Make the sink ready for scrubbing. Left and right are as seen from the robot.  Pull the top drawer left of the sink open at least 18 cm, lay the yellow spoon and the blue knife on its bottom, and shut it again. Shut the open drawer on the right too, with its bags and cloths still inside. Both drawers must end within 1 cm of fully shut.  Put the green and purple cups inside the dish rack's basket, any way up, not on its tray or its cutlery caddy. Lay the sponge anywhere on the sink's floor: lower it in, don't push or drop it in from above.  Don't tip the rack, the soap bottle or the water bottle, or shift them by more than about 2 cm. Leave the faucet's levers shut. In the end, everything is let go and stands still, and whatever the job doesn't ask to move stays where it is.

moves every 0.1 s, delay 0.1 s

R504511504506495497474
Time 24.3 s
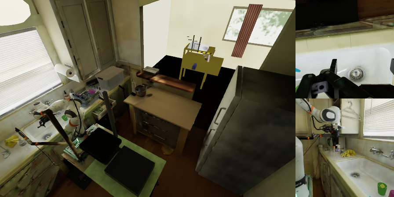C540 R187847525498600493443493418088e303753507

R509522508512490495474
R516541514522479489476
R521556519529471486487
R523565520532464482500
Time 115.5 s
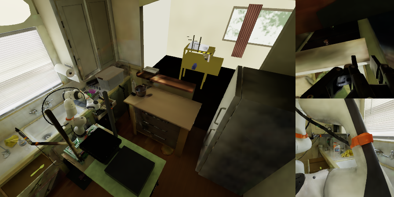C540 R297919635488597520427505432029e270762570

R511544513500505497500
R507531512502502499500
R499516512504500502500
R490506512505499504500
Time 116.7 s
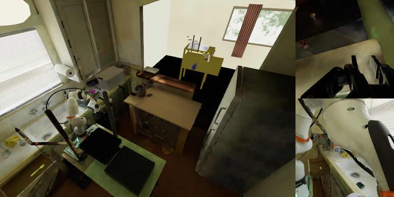C540 R273931653464586536425496434028e268775585

R473499513506498508500
R482500508504499505500
R490501503503499503500
R490500503503499503500
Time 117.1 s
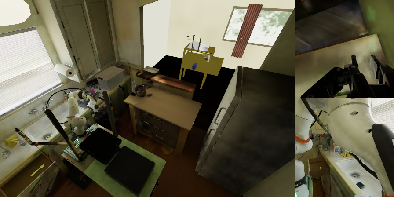C540 R266931657458581540425494434028e268777586

R490500502502499502500
R490500502
R489499502
R489499501
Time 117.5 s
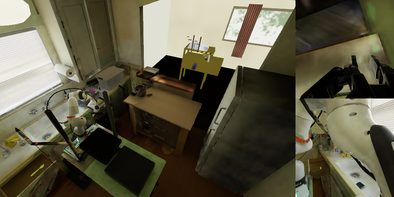C540 R266932658457581540425493434028e268777586

R489499501
R489499501
R489499501
R489499501
R489499501
R489499501
R489499501
R489499501
R489499501
R499495494499499495500
R508491488495500489500
R522483476490503487500
R535476464486506486500
R539461453483513502500
R539450444481521517500
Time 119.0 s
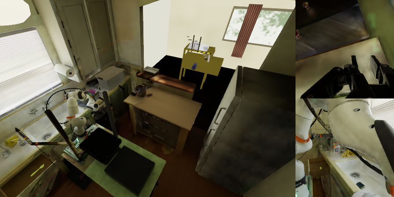C540 R271928655464587534422491438028e269773583

R528439441481526523500
R516433441481527523500
R494431446483524514500
R475432452484521505500
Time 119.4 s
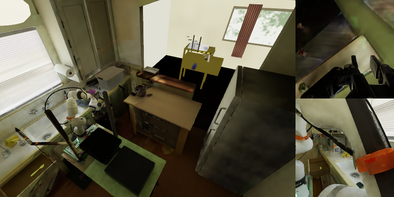C540 R278913644453583531414464465028e274762571

R461439459487516496500
R458447465489512488500
R462457470493509484500
R468465474495508483500
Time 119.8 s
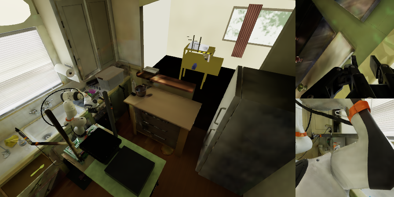C540 R264897639459587526409463482028e273752553

R477474478497507484500
R484480481498507484500
R489485484499506485500
R490487486500506486500
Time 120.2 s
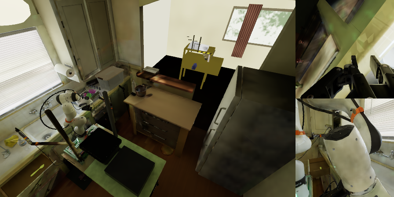C540 R254891637473594523404475489028e271749543

R490488488502505488500
R489489489502505489500
R490490490503505490500
R490490491503505490500
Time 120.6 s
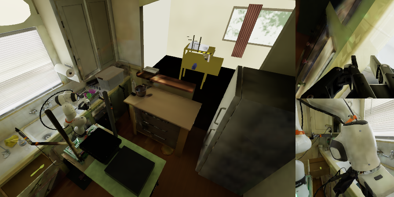C540 R248888636484596521401485494028e270748540

R489491492503505490500
R487492492503505490500
R483493492503505491500
R481494493502506491500
